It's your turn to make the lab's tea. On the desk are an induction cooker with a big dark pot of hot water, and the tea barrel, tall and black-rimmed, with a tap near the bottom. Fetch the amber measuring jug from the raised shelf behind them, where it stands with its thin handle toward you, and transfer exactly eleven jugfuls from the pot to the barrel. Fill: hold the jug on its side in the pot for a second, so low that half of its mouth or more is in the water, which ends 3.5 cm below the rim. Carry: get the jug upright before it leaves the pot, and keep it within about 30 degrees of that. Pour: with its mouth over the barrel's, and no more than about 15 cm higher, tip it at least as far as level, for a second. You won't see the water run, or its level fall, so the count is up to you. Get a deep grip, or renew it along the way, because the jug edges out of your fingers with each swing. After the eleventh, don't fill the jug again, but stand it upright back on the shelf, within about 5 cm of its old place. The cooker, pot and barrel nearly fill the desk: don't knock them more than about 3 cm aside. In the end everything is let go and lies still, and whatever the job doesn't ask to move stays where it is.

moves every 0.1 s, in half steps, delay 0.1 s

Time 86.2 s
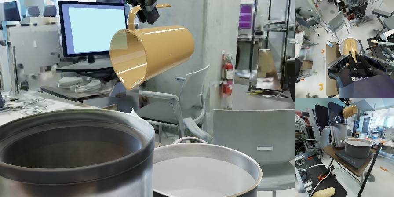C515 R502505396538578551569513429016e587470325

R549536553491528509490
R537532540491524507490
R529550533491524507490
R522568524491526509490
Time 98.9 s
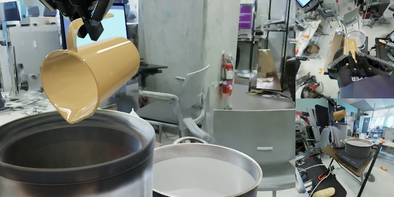C515 R481508365518574565589516457016e588466316

R492494519498506500490
R493496515498506500490
R489498511
R489494509
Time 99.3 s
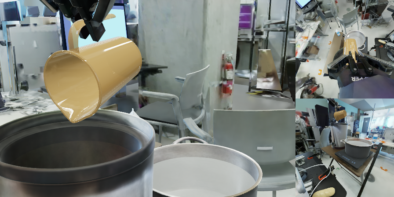C515 R481509366520573565588515455016e586467316

R491488507
R495486506
R500486504
R502492502
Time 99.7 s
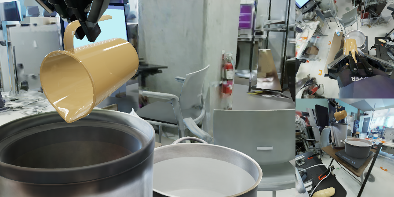C515 R480508367520574564587516454016e584469317

hold
hold
hold
hold
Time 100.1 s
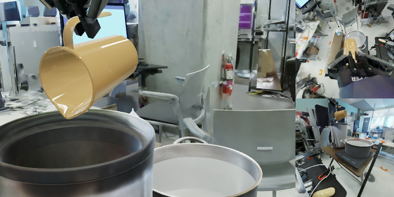C515 R480507367520574564587516454016e584469317

hold
hold
hold
hold
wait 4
